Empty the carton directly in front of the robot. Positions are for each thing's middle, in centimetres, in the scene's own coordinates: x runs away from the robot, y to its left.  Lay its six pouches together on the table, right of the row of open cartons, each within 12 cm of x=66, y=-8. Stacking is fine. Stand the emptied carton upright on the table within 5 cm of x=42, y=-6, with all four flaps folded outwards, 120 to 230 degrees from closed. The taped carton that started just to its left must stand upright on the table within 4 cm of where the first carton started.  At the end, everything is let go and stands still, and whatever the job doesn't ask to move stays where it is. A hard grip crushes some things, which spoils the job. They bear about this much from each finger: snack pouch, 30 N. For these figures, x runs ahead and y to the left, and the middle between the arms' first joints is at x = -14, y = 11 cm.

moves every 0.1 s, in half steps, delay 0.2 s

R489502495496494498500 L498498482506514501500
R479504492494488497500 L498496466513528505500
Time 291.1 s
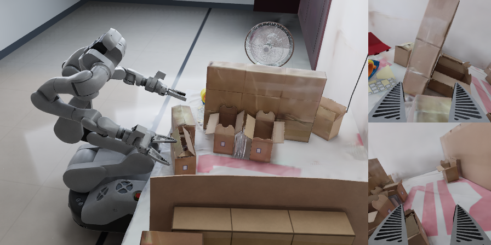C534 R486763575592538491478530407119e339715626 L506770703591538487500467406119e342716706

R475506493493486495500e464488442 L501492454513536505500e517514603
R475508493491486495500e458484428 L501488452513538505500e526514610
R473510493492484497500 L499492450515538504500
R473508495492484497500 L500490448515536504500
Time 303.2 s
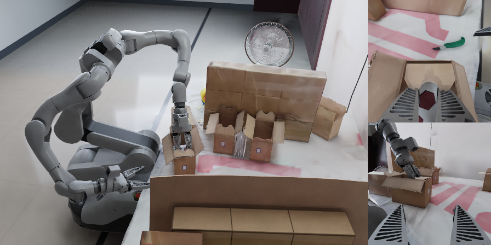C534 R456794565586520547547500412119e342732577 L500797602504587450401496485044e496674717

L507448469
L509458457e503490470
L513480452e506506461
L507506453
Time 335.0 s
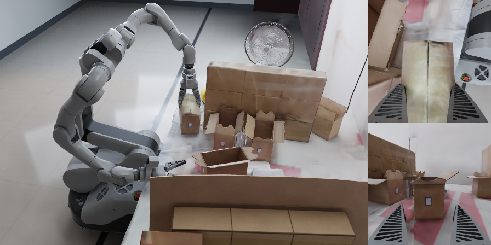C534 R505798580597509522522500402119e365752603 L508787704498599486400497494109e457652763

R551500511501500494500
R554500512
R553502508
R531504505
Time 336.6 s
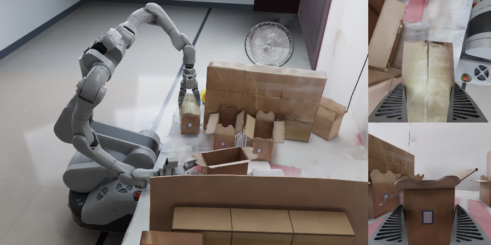C534 R528799585598502522522500402119e385760603 L508787704498599486400497494109e457652763

R502506500500500500460
R500506500500500500460
R500506500500500502460
R500506500500500502460
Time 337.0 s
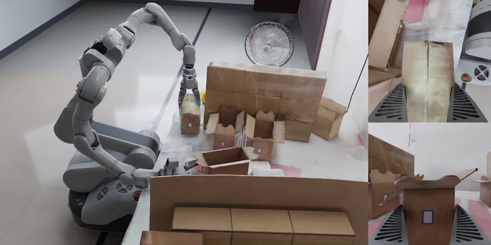C534 R529799586598502522522500402118e386760603 L508787704498599486400497494109e457652763

R500506500
R498506500
R498506500
R498504500
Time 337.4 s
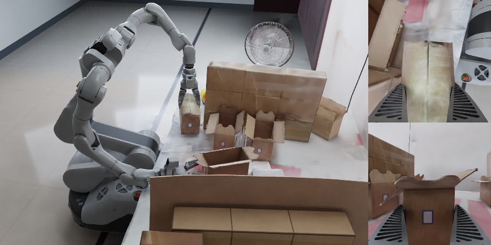C534 R529799586598502522522500402118e386760603 L508787704498599486400497494109e457651763

R498504500
R498504500
R498504500
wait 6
R500498500 L493500471500504500500
R500492500 L488500441500508500500
R498488500 L479506436500512502500
R496484482 L475508438502512504500
R496480464 L477506434502512502500
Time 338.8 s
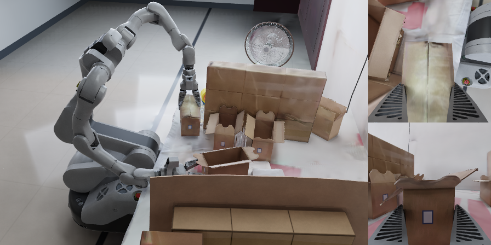C534 R529799585598503522522500402118e385760603 L508786696498599486400498498109e461650759

R495478456 L477508438502512502500
R496482458500502498490 L477508438502510502500
R495486454500504498490 L479506434502510502500e544504457
R495488454 L477508436500510502500e542508459
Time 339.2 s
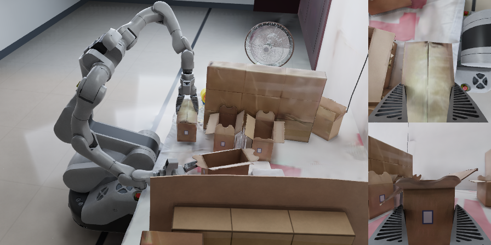C534 R528797579598504521521500402118e384760601 L505785683497599486400498505109e470647751

R495490454502502496490 L475512438500510504500
R497490454 L481508434502508502500
R499484456500502496490 L489506433502508500500
R499482452498504496490 L485508435502508502500e539514448
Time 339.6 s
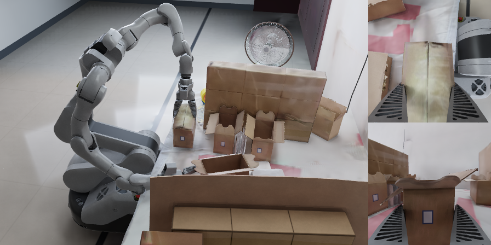C534 R527798570598504519519501402118e384761598 L501786669495599486401497512109e478647742

R497486450 L487506431e537520448
R497486456 L484512443500504502500
R499484454500502496490 L486512443
R499484450 L489506433
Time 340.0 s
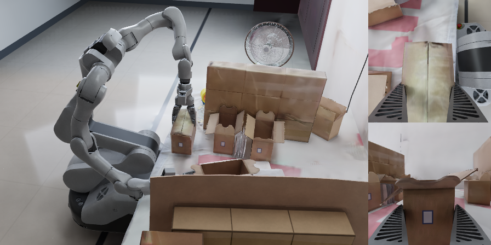C534 R525798561598504518518501402118e385761594 L500786655495599487401497516108e485648731

R499484456500504496490 L491506437500504500500
R499482454500504496490 L489508439
R498482448 L491506431
R499484454498502496490 L491506437
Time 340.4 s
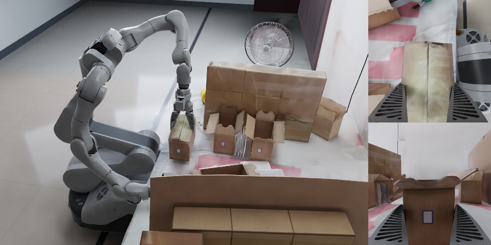C534 R524798553599504516516501401117e387762590 L498787643495599487402497518108e489650720

R499484456 L491508437
R497482454499504494490 L489508435
R499482454499504494490 L489506439500502500500
R501482474 L492504465
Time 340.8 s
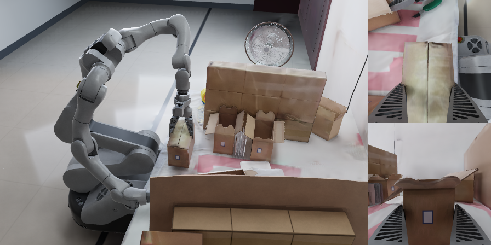C534 R523799544599504514514501401117e389762586 L497787630495599487402497518108e492652708

R501480472 L495508474
R501482468 L495514474
R500482466498502496490 L495514474
R501480472 L494510479e497500472
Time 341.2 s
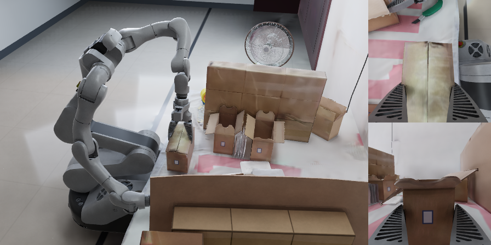C534 R522799538599504513513501401117e391762584 L496789623495599487402497519108e492653700

R501482476 L496508480e495496474
R502490486 L500506486
R503494494 L501506492
R504494496 L501508494
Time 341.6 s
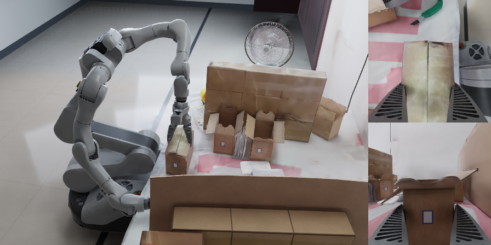C534 R522799533599504512512501401117e392762581 L495791620494599488402497519108e492654696

R504498496 L499510494
R504498496 L499508494
R502502496 L502508496
R500506496 L502508496
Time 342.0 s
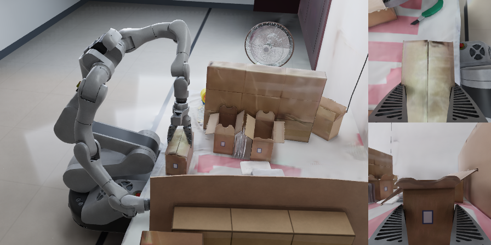C534 R522799533599503512512500401117e394762581 L495792619494599487402497519108e492655695

R500506496500502500514 L501506494500500500514
R502504496 L501504494500500500512
R502504496 L500504496500500500507
R500504498
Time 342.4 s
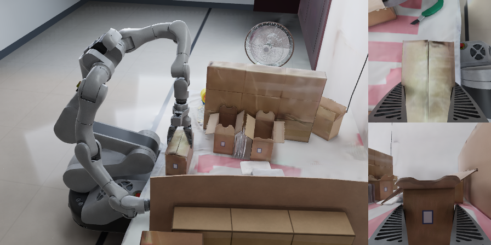C534 R522799533599502512512500401118e395762581 L495793619495599488402497519115e493655695

hold
R500496500
R502494500
R502494500
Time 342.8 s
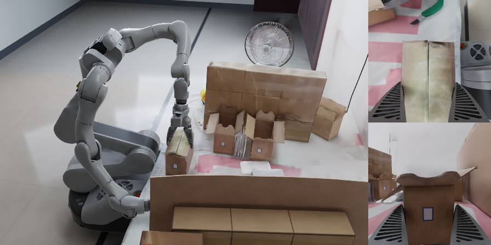C534 R522800532599503511511500401119e395762581 L495793619495599488402497519118e493655695

R500494500
R500496500
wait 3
R472496497 L500482500
R441494494500500504500 L500464500
R431498491 L500456502
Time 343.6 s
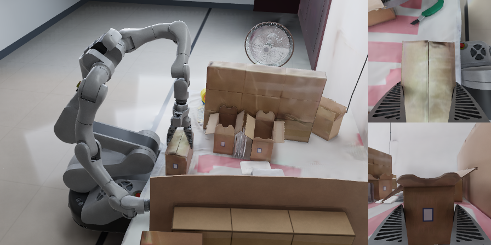C534 R521800532599503511511500401119e394762581 L495793619495599488402497519119e492655695

R433506493501500506500 L501444506498500500500
R435504495501500506500 L499430506
R433502493501500508500 L501422506498500500500
R451506495 L501446506
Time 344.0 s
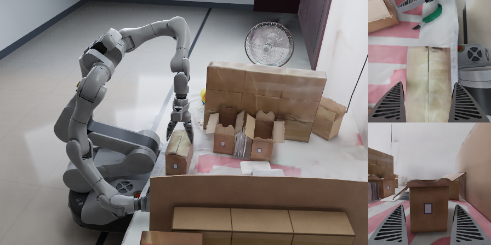C534 R508798531599505511511500401119e383760582 L495782618494599486402497519119e490649698

R458494506501500508500 L501458528498498500500
R457476515499500510500 L497456551496496502500
R449472515499502512500 L500448560494494501500
R465488510501502510500 L502466538
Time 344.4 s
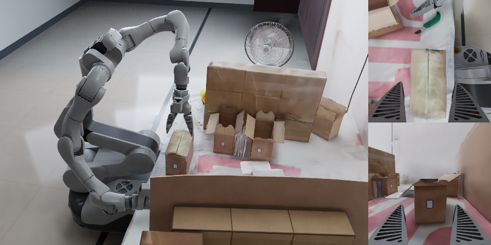C534 R500796532599509512512500401119e374757583 L495774621494599484402497519119e488643704

R490480517501502512500 L503482544498496500500e481482548
R505462528500502514500 L501490562498494500500e479488567
R506454542498500516500 L502486572496492500500
R501474528499500512500 L503490550496494500500
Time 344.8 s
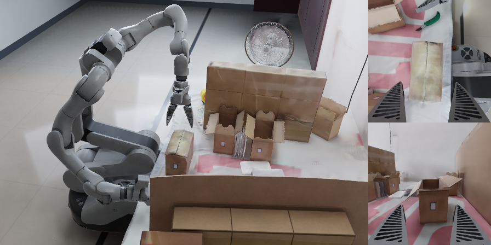C534 R497789535598515510510501401119e362752586 L494769631494598482401497516119e485640716

R501472528499502512500 L501490550496496500500
R507462531498502514500 L501492562496494500500
R508452539498500516500 L500490572496492500500
R503472526499500512500 L501490550
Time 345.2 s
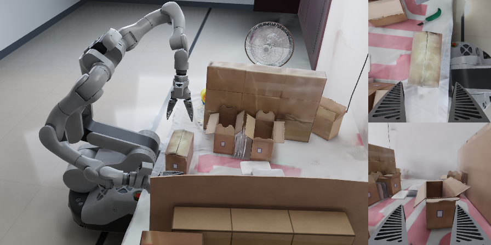C534 R499779543597524509509501400119e353746587 L495767645494598479401496511119e480641732

R509478531499502512500 L501490550498496498500
R520474538500504514500 L501492566498494500500
R526466554500500514500 L500492576496492500500
R516480538499500510500 L502492552496494500500
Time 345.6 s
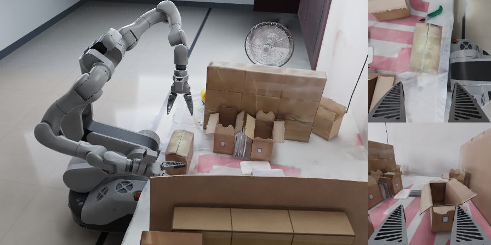C534 R502772549594533507507501400119e350743585 L495766656495597477400497508119e472643745

R524492538499500510500 L499490550496494500500
R537500544499500512500 L499492564498492500500
R544496554499500512500 L500490572496490500500
R532494535499500508500 L501490548496494498500
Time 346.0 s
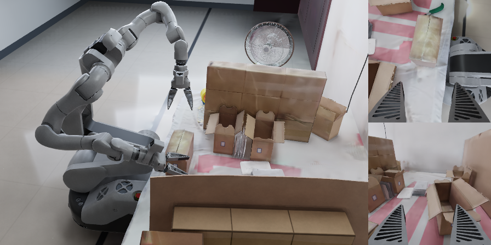C534 R506770557592540507507501400119e352744583 L495766667495597475400496504119e464647756

R534498535499500508500 L500490516
R543508546499502510500 L498496504
R552504551499502510500
R553502549497500510500 Le499484494
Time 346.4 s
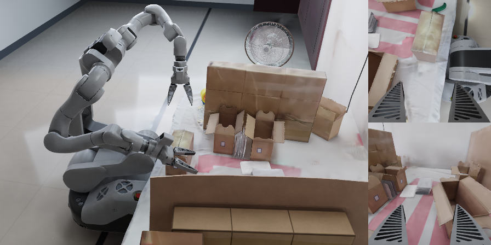C534 R514770566588547506506502400119e363751580 L495764674497596472400497501119e455652764

R553500549497500510500 Le499482494
R553500549499502510500 L510488497
R553500549499502510500
R553502547499502510500e610518508 L494504503
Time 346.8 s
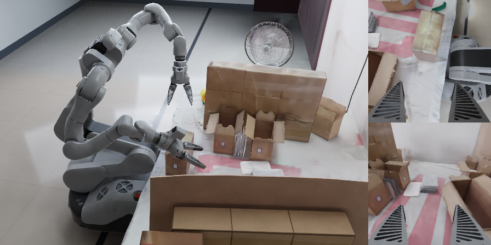C534 R525773578583555505505501400119e384760580 L495764674497596472400498501119e455651764

R553502545499502510500e601506471 L496502502
R554506536497502510500 Le501482492
R556510534495504511500 Le501480492
R556508536495504511500 L510492497
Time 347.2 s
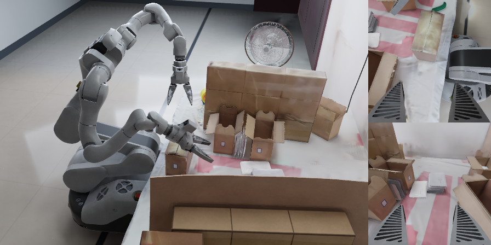C534 R534774589579561505504503400119e402763581 L494765675496596473400496501119e455651764

R556514536497502510500e586490511
R560520532497500508500
R558520532499502508500
R555528524501502508500
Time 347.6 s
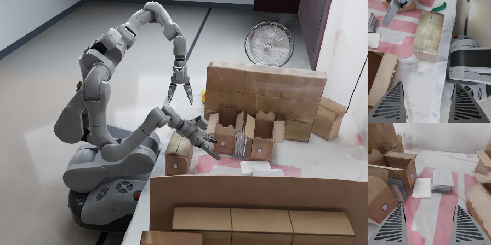C534 R544779598574567503503501400119e419761581 L495764674497596473400497501119e454649763

R553536524499500508500
R548536517499502508500 Le499484492
R548536515501502506500 Le499482492
R548540515501500506500e539484488 L508494499
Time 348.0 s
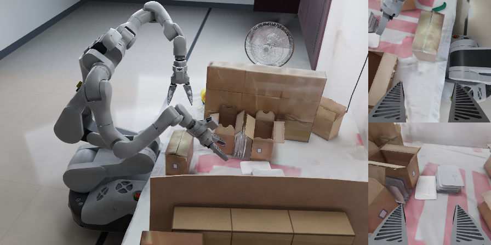C534 R554786604569572502503501400119e430759585 L494765675496596473400496501119e454648763

R543540507499502506500e537484488
R530520497
R526516499500500502500
R525520503
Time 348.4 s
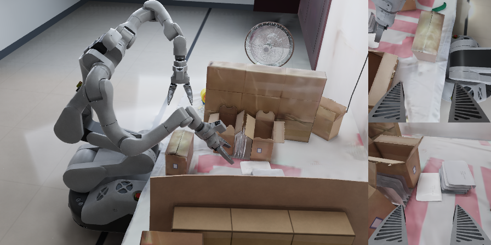C534 R562795608565576502502501400119e437756585 L495764674497596473400497501119e454646762

R524518499498502502500 Le499484492
R520514500 Le499482490
R516510502500500502500 L506494499
R514508500
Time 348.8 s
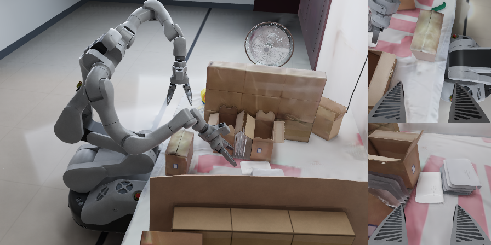C534 R566799609564577502502501400119e440754584 L494765675496596473400497501119e454645762

R512506501
R510504499
R510504499498500502500
R510506499
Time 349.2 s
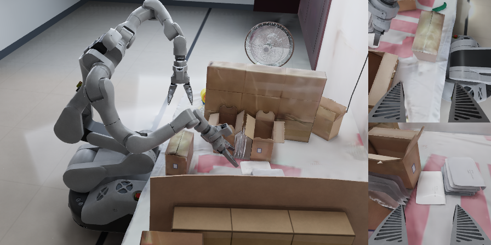C534 R568801609563577503503502400119e442753585 L495764675497596473400497501119e454644761

R508504501 Le501484492
R506504499 Le501484490
R506500497 L506496499
R504498498
